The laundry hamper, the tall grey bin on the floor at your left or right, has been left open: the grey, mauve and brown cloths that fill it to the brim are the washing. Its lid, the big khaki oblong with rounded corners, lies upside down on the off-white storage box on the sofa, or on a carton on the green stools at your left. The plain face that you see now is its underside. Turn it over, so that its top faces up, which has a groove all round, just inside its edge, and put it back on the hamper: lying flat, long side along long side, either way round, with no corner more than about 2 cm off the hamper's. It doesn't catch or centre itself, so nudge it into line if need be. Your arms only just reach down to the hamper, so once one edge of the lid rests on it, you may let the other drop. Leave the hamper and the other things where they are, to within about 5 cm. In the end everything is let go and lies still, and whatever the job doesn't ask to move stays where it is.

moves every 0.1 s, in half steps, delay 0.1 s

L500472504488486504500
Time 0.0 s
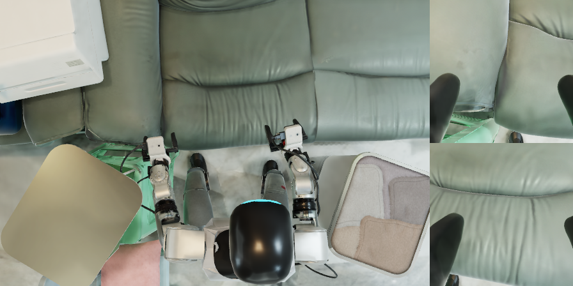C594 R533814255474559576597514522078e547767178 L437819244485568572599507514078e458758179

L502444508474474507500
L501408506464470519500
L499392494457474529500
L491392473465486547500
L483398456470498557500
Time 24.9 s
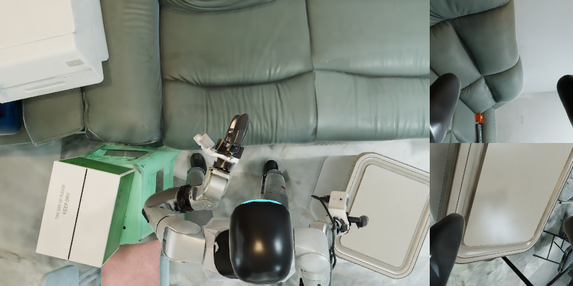C594 R588805183560580503580440504077e551750149 L503741258535509593521402501077e450754199

hold
hold
hold
hold
hold
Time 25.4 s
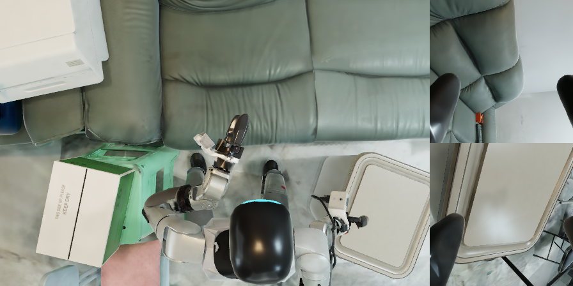C594 R588805183560580503580440504077e551750149 L503741258535509593521402501077e450754199

done
